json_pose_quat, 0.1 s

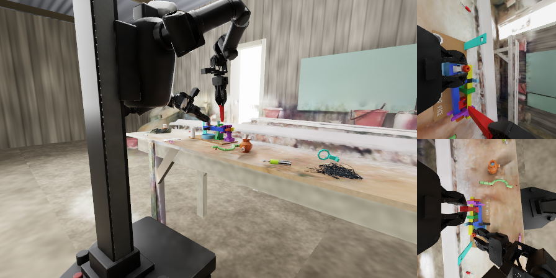R 470 -84 233, 8 -1 -100, 16 99 0, 18. L 501 45 121, 83 -16 -53, -19 -98 1, 25. Camera -577 -840 258, 76 62 -18, 63 -77 0
{"right": {"position": [0.470, -0.084, 0.233], "rotation": [0.042, 0.080, 0.996, -0.003], "gripper": 0.018}, "left": {"position": [0.501, 0.045, 0.121], "rotation": [0.049, 0.870, -0.081, 0.483], "gripper": 0.025}}

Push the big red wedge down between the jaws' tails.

{"right": {"position": [0.471, -0.084, 0.233], "rotation": [0.043, 0.081, 0.996, -0.004], "gripper": 0.003}, "left": {"position": [0.500, 0.045, 0.118], "rotation": [0.049, 0.872, -0.083, 0.481], "gripper": 0.010}}
